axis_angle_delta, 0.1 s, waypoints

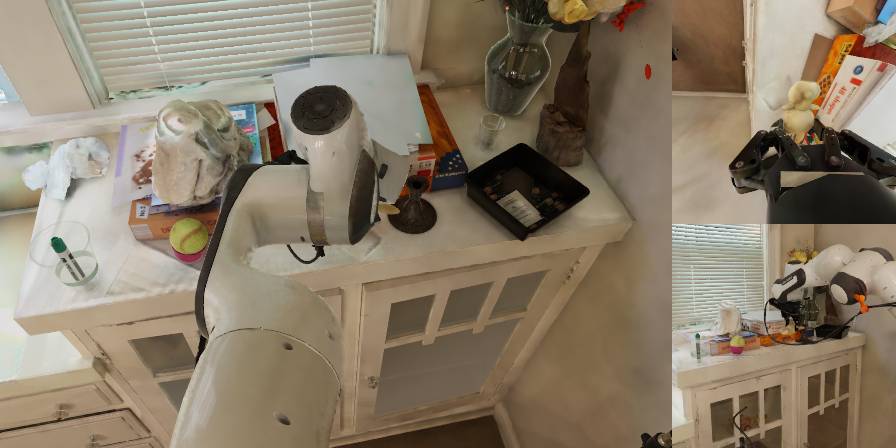R 745 -295 93, 28 -34 -90, 95 -4 31, 57. Camera 236 -7 757, 57 -26 -78, -42 -91 0

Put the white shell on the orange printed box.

position: -0.2 0.7 -2.5; rotation: 0.67 -0.06 -0.74 1.2; gripper: 1.8
